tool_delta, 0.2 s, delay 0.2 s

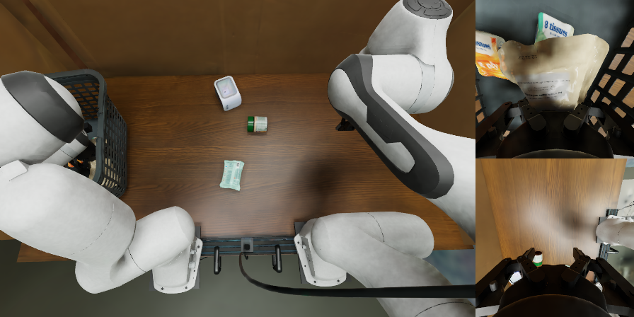R 285 575 340, 0 100 2, 2 2 -100, 85. L -527 856 277, 10 98 -15, 93 -3 38, 81. Camera 907, 0 94 33, 100 0 0

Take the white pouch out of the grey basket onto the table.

L499500493500500500490
